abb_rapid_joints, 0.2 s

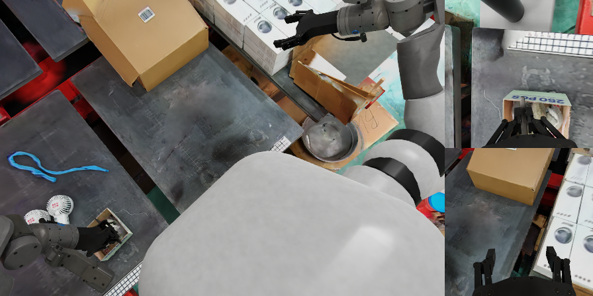R joints -27 42 57 -118 14 55 70, 361 -426 251, 73 33 -59, 41 -91 0, 72. L joints -82 67 103 -108 8 -43 -64, 297 215 56, -20 -27 -94, -15 96 -24, 8. Camera 95 23 816, 24 -22 -95, -68 -74 0
T_ROB_R: MoveAbsJ [-27.0,42.0,56.8,-118.2,14.3,55.4,69.9], vmax, fine, tool0;
T_ROB_R: g_MoveTo 72.4;
T_ROB_L: MoveAbsJ [-82.1,66.8,103.2,-107.7,7.9,-43.0,-63.5], vmax, fine, tool0;
T_ROB_L: g_MoveTo 7.8;

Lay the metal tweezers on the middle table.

T_ROB_L: MoveAbsJ [-83.5,67.5,102.9,-108.4,5.9,-43.1,-65.3], vmax, fine, tool0;
T_ROB_L: g_MoveTo 0.0;
